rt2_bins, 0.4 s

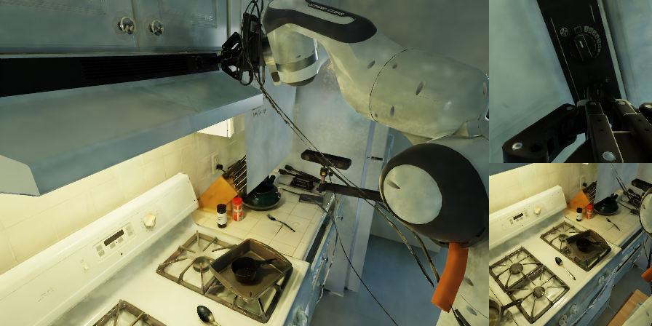R 647 -353 729, 98 1 -17, 17 -31 94, 10. Camera 175 351 763, 43 -81 -39, -88 -47 0

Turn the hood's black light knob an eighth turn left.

0 128 128 128 104 129 133 247
